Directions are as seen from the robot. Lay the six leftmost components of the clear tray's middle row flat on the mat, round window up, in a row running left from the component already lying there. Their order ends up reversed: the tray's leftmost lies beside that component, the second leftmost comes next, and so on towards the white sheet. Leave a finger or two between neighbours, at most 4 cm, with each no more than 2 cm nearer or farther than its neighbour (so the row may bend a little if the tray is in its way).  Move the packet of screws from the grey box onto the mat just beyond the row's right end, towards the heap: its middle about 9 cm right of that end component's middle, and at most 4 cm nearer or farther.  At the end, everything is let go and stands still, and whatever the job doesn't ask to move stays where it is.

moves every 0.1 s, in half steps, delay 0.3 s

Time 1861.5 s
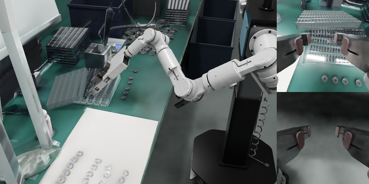C536 R576900771427567515520499598101e710772723 L441774640434574510511496599102e554727566 E500528

L500506500
L500504500
L500504498
L500506498
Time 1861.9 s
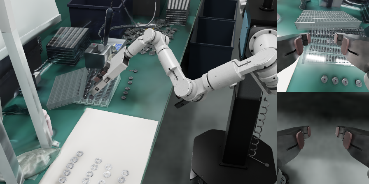C536 R576900771427567515520499598101e710772723 L441775640434574510511496599102e554728565 E500528

L500506500
hold
hold
hold
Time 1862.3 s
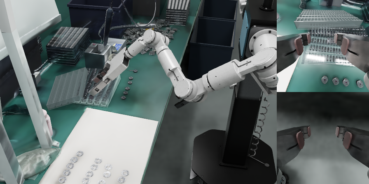C536 R576900771427567515520499598101e710772723 L440776639434574510511496599102e554728565 E500528

hold
hold
hold
hold
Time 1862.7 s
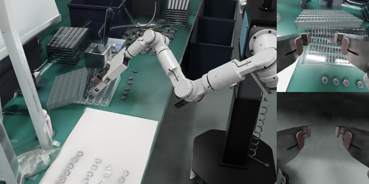C536 R576900771427567515520499598101e710772723 L440776639433574510510496599102e554728565 E500528

hold
hold
hold
hold
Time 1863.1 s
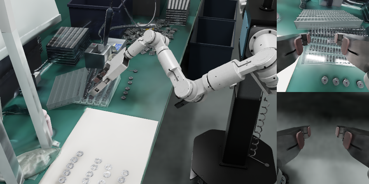C536 R576900771427567515520499598101e710772723 L440776639433574510510496599101e554728565 E500528

hold
hold
hold
L500498498
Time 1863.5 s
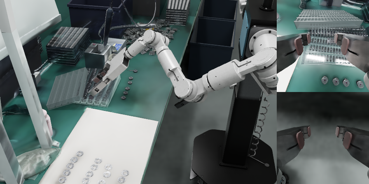C536 R576900771427567515520499598101e710772723 L440776639433574510510497599101e554728565 E500528

hold
L498498500
L496496501
L496496501
L496498501
L496498499
L496496499
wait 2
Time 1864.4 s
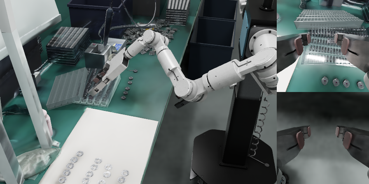C536 R576900771427567515520499598101e710772723 L440776639433574509510497599101e554728566 E500528

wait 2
L498498500
L496496503
L495496503
L496496501
L496496501
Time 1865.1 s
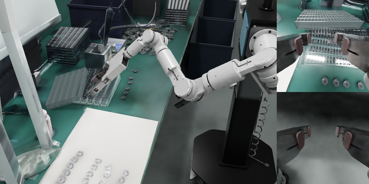C536 R576900771427567515520499598101e710772723 L439776639434574509510497599101e554727566 E500528

L496496501
hold
Le495494493
Le495494493
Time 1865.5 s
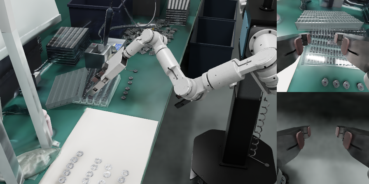C536 R576900771427567515520499598101e710772723 L438775639433574509510497599101e553726566 E500528

hold
hold
hold
L498502498
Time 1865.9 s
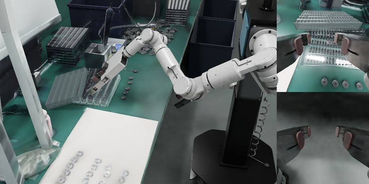C536 R576900771427567515520499598101e710772723 L438775640434574510510497599101e553725566 E500528

L496500499
L496500501
L496498501
hold
L496498501
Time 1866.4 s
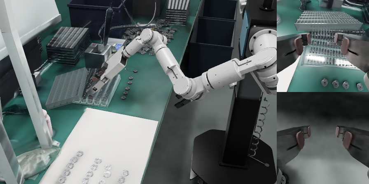C536 R576900771427567515520499598101e710772723 L437775639434574509510497599101e553725566 E500528

hold
hold
hold
hold
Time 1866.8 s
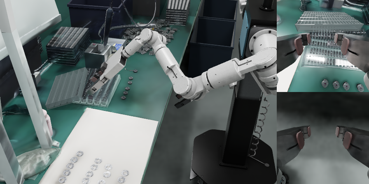C536 R576900771427567515520499598101e710772723 L437774639433574509510497599101e552724566 E500528

L500496500
L500494498
L502492498501500504500
L502490498502500508500
L504492497503500514500
L507496493504500520500
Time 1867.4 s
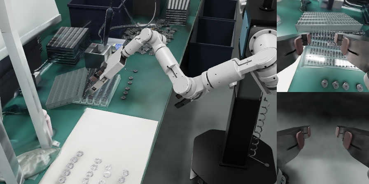C536 R576900771427567515520499598101e710772723 L436773640433573510510497599101e553726565 E500528

L507502493502500518500
L505506495501500514500
L505504495502502512500e531552492
L505504495502502508500e531548502
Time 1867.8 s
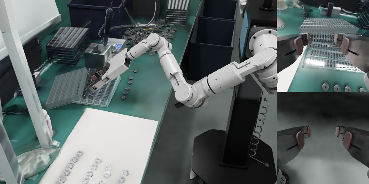C536 R576900771427567515520499598101e710772723 L437771638424564510510496599101e556734560 E500528

L505510495501498506500
L504506497502500508500
L502502498
L502504498e509512504
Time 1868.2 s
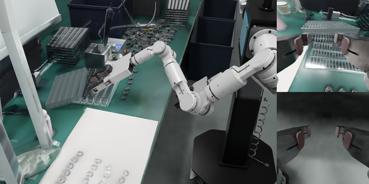C536 R576900771427567515520499598101e710772723 L437771636419558511510496599101e560742558 E500528

Le508508509
hold
hold
hold
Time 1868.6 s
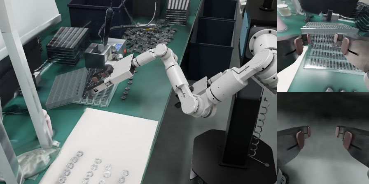C536 R576900771427567515520499598101e710772723 L438772636418556511511496599101e562745557 E500528

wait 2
L501500504499500496500
L501500506498500490500
L501496506498500488500
L501496506498500490500
L501498506500500490500
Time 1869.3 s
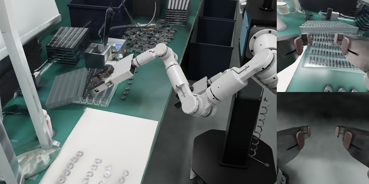C536 R576900771427567515519499598101e710772723 L439772638420559512512496599101e562744559 E500528

L501498506500500488500
L501496506498498488500
L501498506498500488500
L499498506498500492500
